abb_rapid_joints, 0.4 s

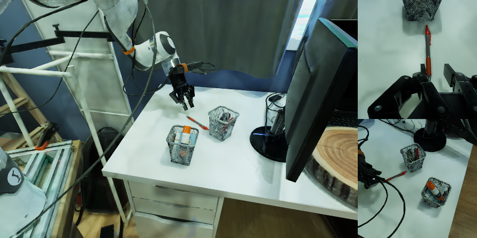R joints 54 56 -11 -80 -28 118 -51, 552 375 68, 24 -54 -81, -91 -42 2, 36. Camera 308 -313 500, 23 79 -57, 96 -28 0
MoveAbsJ [53.7,55.6,-11.4,-80.5,-27.8,118.3,-51.3], vmax, fine, tool0;
g_MoveTo 36.0;

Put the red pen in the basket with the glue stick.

MoveAbsJ [54.3,56.9,-11.5,-78.9,-28.1,117.6,-50.3], vmax, fine, tool0;
g_MoveTo 35.6;
